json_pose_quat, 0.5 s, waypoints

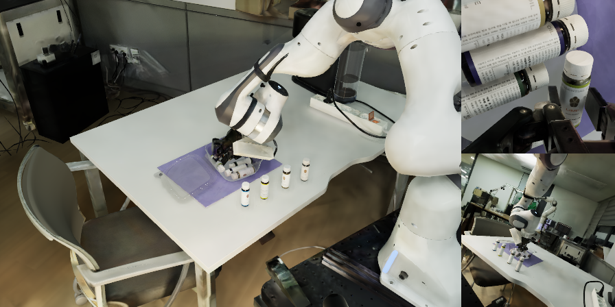R 646 111 26, 41 32 -85, 17 89 42, 30. Camera -307 679 836, 69 -44 -58, -54 -84 0
{"arm": {"position": [0.646, 0.111, 0.026], "rotation": [0.191, 0.128, 0.954, 0.195], "gripper": 0.030}}

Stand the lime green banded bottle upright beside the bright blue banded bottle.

{"arm": {"position": [0.645, 0.112, 0.026], "gripper": 0.000}}
